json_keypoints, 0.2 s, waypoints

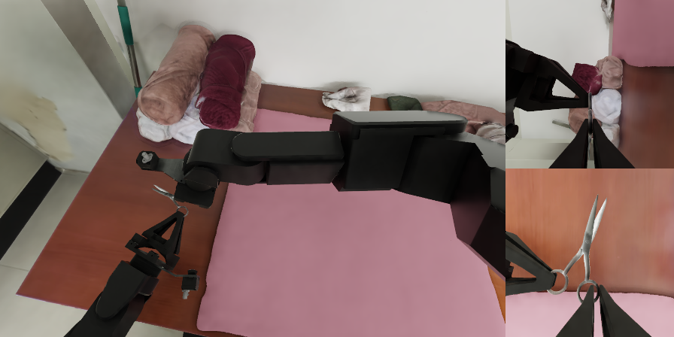R 416 152 128, 6 38 -93, 99 -14 0, 5. L 365 176 116, 90 -43 0, -1 -2 -100, 5. Base. Camera 219 26 567, 51 0 -86, 0 -100 1
{"right": {"points": [409.7, 107.0, 238.9, 403.8, 153.8, 127.8, 429.0, 150.3, 127.9]}, "left": {"points": [256.9, 228.4, 116.2, 364.9, 176.2, 104.1, 365.1, 176.7, 128.6]}, "base": [0.0, 0.0, 0.000]}

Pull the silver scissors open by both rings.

{"right": {"points": [420.3, 106.9, 240.3, 413.8, 152.8, 129.1, 433.8, 151.4, 129.2]}, "left": {"points": [261.6, 243.9, 117.1, 364.5, 182.3, 106.8, 364.6, 182.3, 126.8]}, "base": [-0.2, 0.0, -0.001]}
